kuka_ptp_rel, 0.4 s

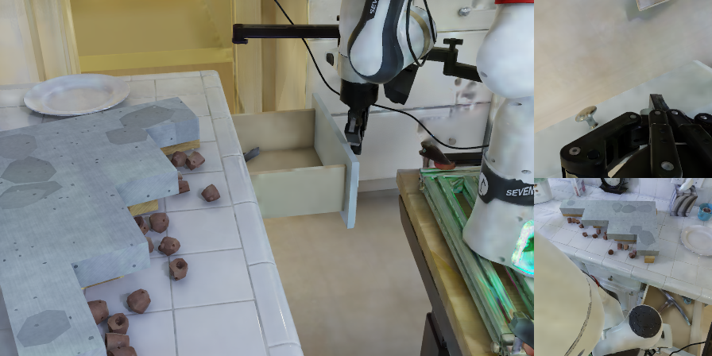R joints -51 9 -9 -160 -16 173 -23, 190 -329 -79, -4 -7 -100, 38 92 -8, 0. Camera 449 866 569, -5 -86 -51, -100 6 0

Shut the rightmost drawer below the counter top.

PTP_REL {A1 -29.82, A2 4.84, A3 33.33, A4 1.55, A5 17.59, A6 3.67, A7 -21.92}
